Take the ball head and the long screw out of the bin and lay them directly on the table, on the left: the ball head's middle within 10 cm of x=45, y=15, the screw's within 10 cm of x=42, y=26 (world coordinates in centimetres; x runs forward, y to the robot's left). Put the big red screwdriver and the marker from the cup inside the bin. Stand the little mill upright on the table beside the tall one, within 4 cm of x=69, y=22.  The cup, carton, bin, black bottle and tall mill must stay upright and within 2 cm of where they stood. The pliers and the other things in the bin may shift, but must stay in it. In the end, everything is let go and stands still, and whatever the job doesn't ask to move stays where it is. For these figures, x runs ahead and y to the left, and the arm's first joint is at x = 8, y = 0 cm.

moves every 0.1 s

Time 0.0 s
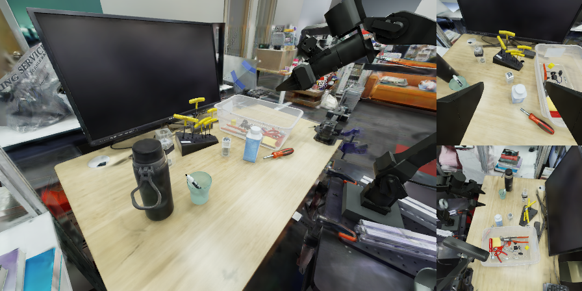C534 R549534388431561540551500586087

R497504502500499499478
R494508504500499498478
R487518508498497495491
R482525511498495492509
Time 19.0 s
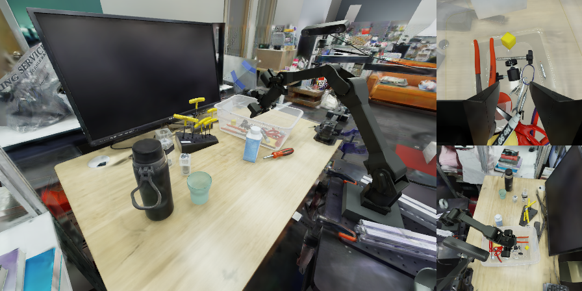C534 R549594463459585533568504574041

R487509508507493500500
R491511505502497500500
R497506503
R499502501
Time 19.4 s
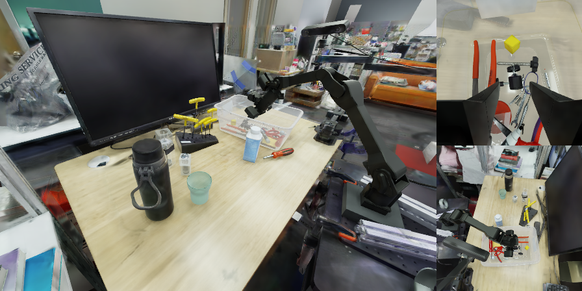C534 R546597465457584534564501577041

hold
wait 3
R497504503500502500500
R495508505500504501500
R491517509499506501500
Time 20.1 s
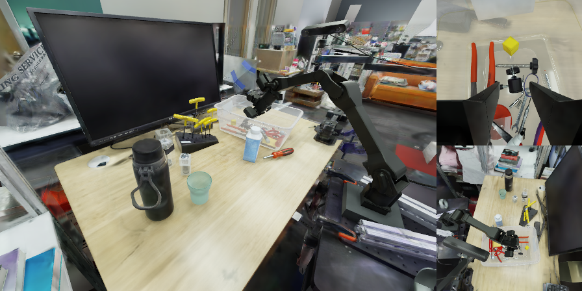C534 R545599467458583536567502574041

R487523512499508501500
R487523512499506501500
R489520511499503501500
R492515508
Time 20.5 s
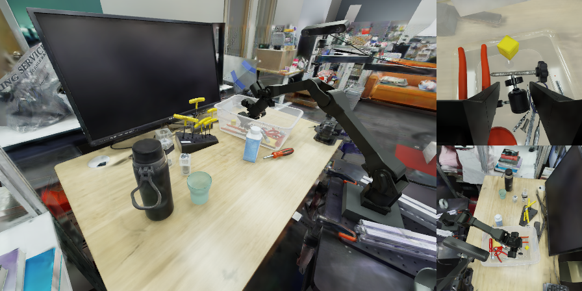C534 R540608471460583538572503570041

R494512506
R497506503
R499503501
hold
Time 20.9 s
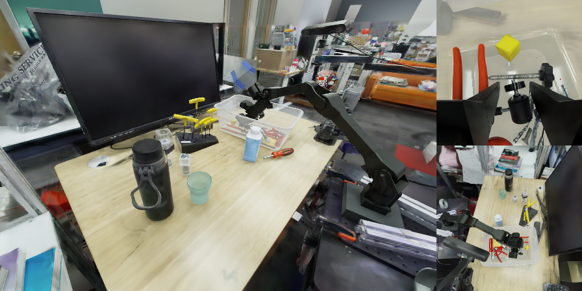C534 R539610472459583538571503570041

hold
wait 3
R500500500500500500460
R500500500500500500460
R500500500500500500473
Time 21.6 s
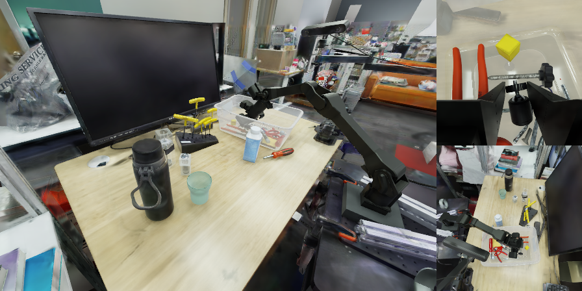C534 R539610472459583538572503570026

R501500500500500500475
R500500500500500500475
R500500500500500500475
R501496502
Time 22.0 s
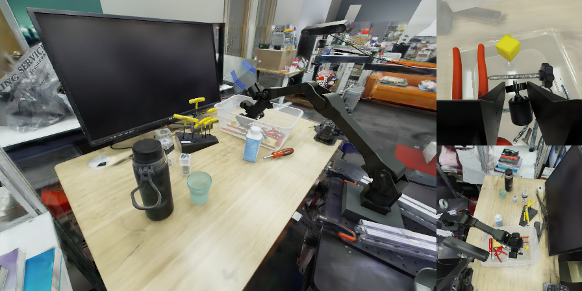C534 R539610472460583538572503570026

R504494503
R508483500499501502490
R510476495498501503490
R511473490497501504490
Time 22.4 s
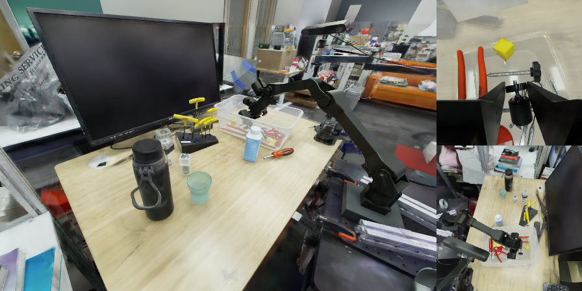C534 R542604471458583536572506569026

R511474487496501504490
R508482489497501503490
R504488492498501502490
R502494497
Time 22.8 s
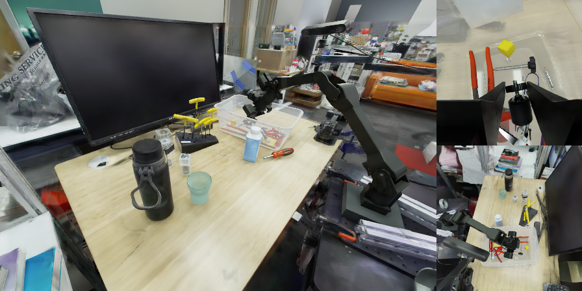C534 R545598467456583534573512567026

R500496499
R500498500
hold
R500498501
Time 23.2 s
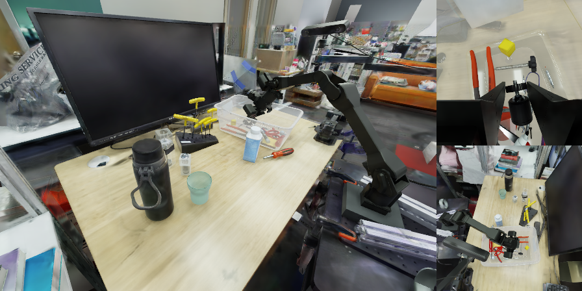C534 R545598467456583533573512567026

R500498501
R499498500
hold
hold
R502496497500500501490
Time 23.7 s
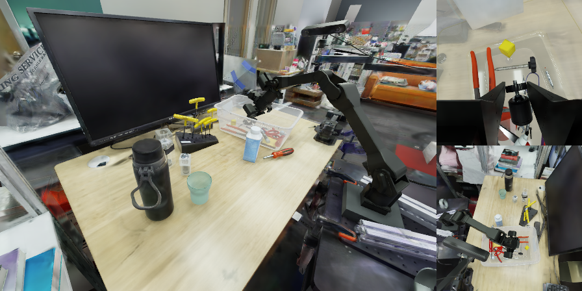C534 R545597467456583534573512567026

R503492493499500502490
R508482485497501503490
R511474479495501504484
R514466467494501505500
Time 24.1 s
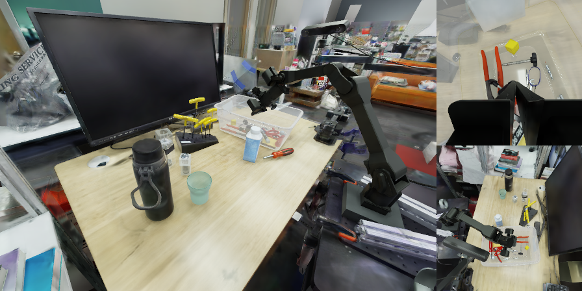C534 R548588460452582531573518566000

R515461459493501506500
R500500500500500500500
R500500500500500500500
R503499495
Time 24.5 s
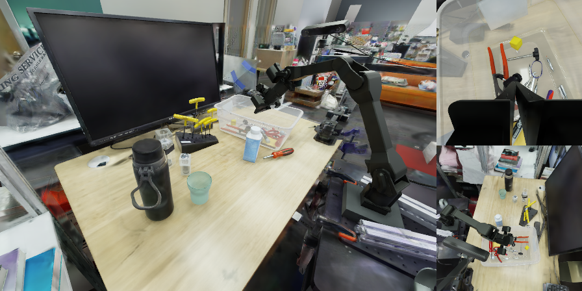C534 R550585457451582529573520565000

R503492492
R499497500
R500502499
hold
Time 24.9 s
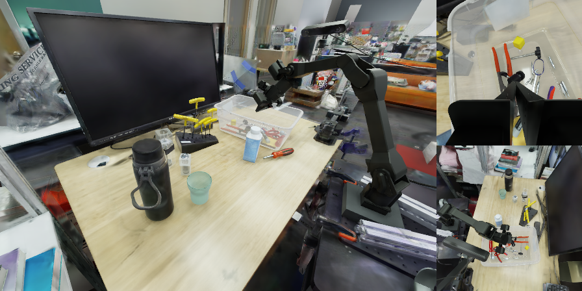C534 R551582454450582528573523564000

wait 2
R500502500498503500540
R500503500496506500540
R498505499492513500538
R497507499489519499516
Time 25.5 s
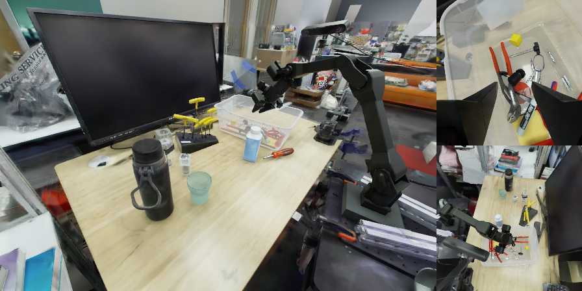C534 R550583454452583528578526557047

R496510499485527499500
R495513498483533499500
R494514498484536499500
R494515498486537498500
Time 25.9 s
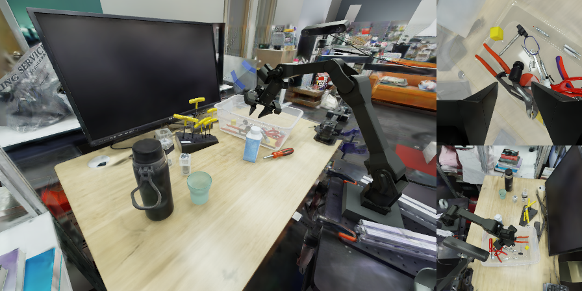C534 R548589453469591527595531505046

R495515500489532498500
R495516500492527498500
R496515502496515499500
R497514503499506500500
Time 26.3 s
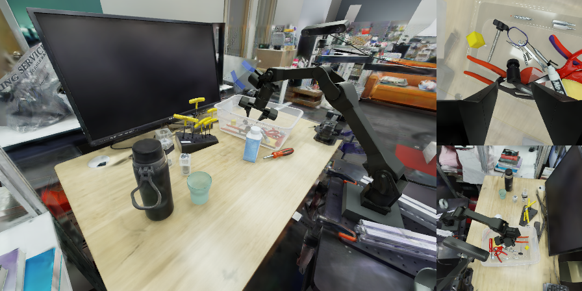C534 R547595453481594527592527473046

R498507502
R499502500
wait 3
R499504501
R498508502
